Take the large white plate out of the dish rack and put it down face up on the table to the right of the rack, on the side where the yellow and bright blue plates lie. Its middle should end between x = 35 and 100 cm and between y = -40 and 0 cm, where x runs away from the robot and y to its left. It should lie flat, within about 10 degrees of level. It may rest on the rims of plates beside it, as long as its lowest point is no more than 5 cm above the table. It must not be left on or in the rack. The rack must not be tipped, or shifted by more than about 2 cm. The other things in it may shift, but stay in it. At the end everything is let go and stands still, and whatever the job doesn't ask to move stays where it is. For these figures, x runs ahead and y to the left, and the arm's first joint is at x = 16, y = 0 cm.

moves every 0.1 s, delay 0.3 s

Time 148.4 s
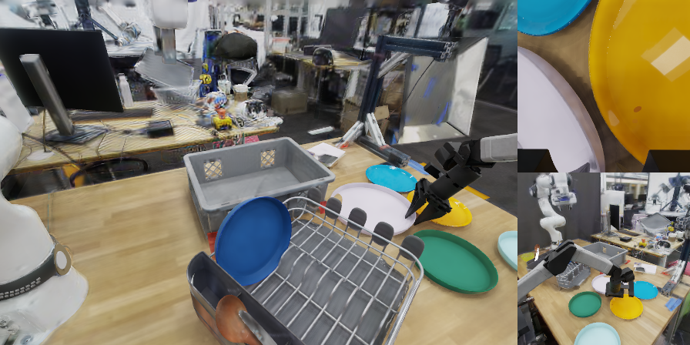C533 R611634387458589516580545461030

R509465500501500498540
R513447503503500499540
R515437503505500499531
R516432507509499499509
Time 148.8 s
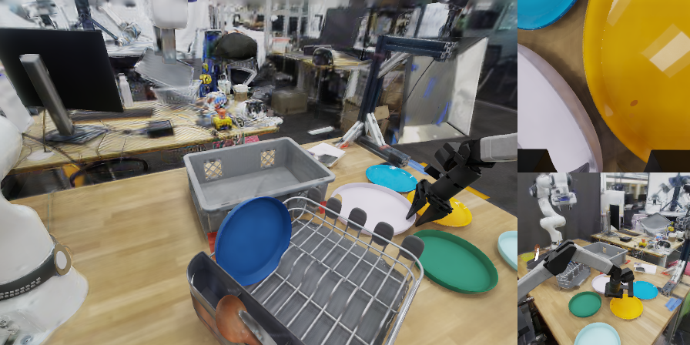C533 R611634385458590513581543459037

R521441496509500499500
R523453483508500499500
R521469476505499499500
R517482478503499499500
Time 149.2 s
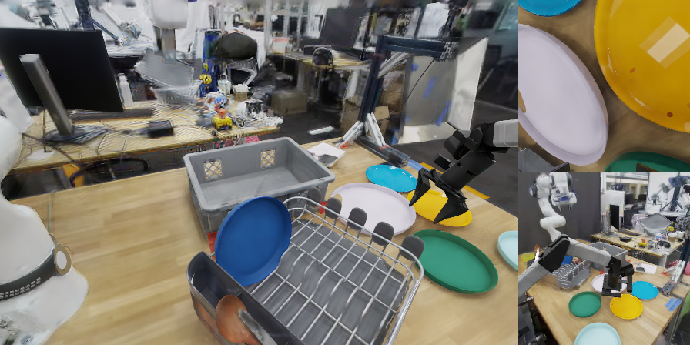C533 R613621381459590510581542459074

R511491488
R507492495
R505490501503499500500
R505488503503499500500
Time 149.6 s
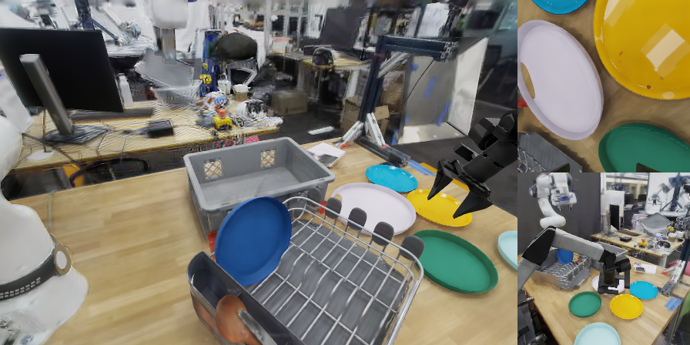C533 R618612374459590514581543460074

R505488503503500500500
R505488503503500500500
R504489503503500500500
R503490502
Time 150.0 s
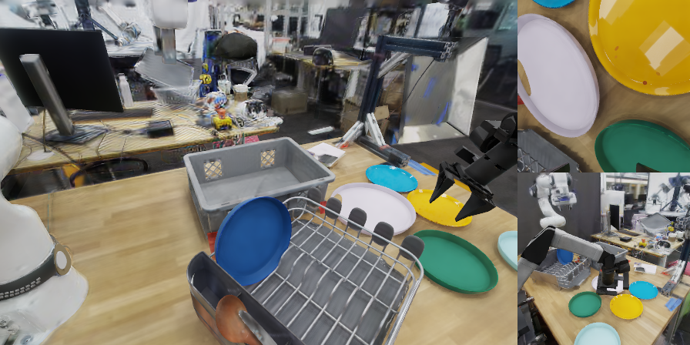C533 R619613373459590513581542460074

R501494501
R500497501
R499499501
hold
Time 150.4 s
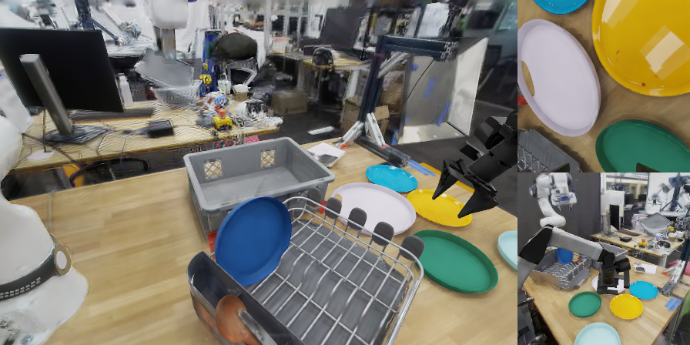C533 R620611374459590515581543461074

R499499502
R499499502
hold
hold
hold
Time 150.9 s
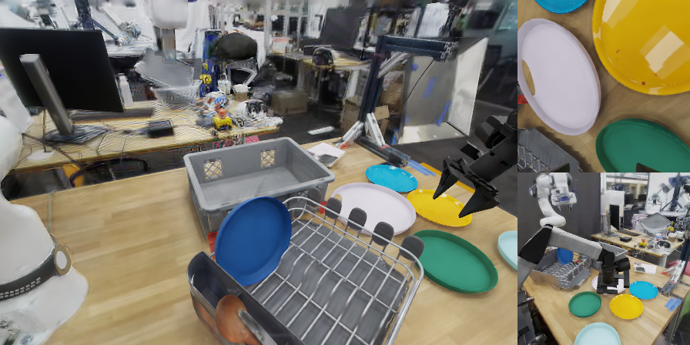C533 R620610374459590515581543461074

hold
hold
hold
hold
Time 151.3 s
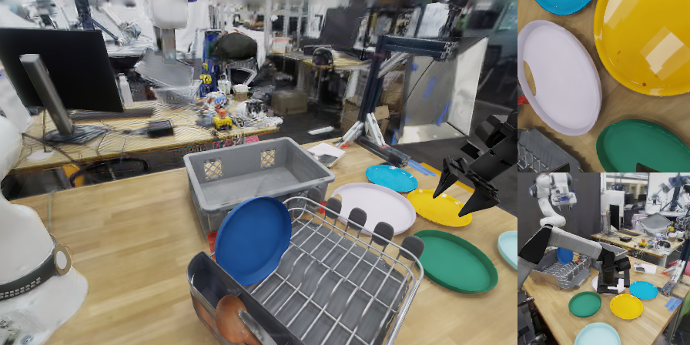C533 R620610374459590516582543462074

hold
hold
hold
hold
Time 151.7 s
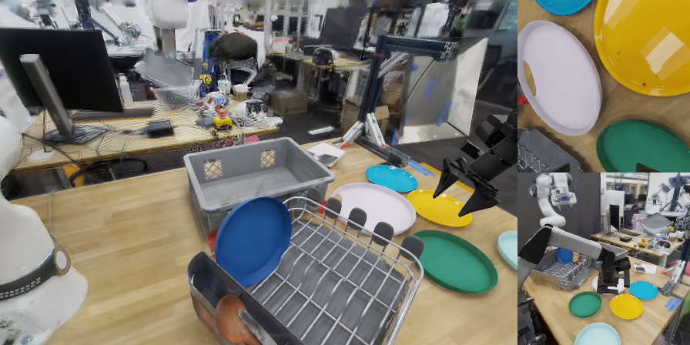C533 R620610374459590516582543462074

hold
hold
hold
hold
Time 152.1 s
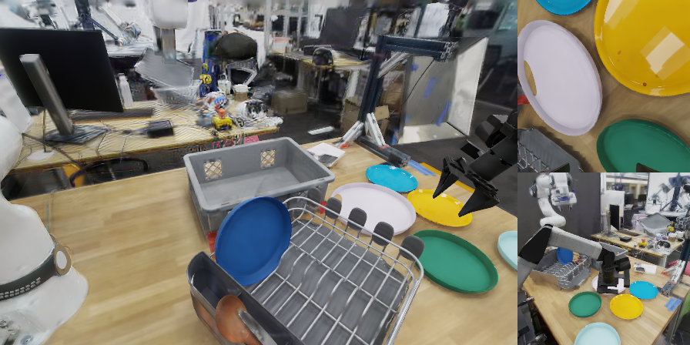C533 R620610374459590516581544462074

done
